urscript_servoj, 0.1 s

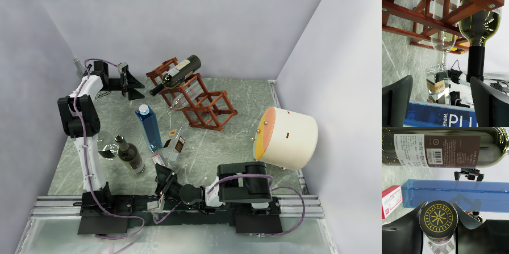R joints 89 112 28 78 28 -84, 122 101 113, 50 86 -8, 8 5 100, 27. L joints 6 137 115 -46 79 -17, 485 196 175, 19 -97 -17, -8 -18 98, 74. Camera -126 -3 854, 52 -4 -85, -1 -100 4
servoj([1.5489, 1.9477, 0.4841, 1.3695, 0.4872, -1.4741]) # right
rq_move(175) # right
servoj([0.1040, 2.3917, 2.0140, -0.8029, 1.3785, -0.2903]) # left
rq_move(38) # left

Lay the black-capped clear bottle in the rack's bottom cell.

servoj([1.5249, 1.9921, 0.4584, 1.3739, 0.4753, -1.5678]) # right
rq_move(255) # right
rq_move(37) # left
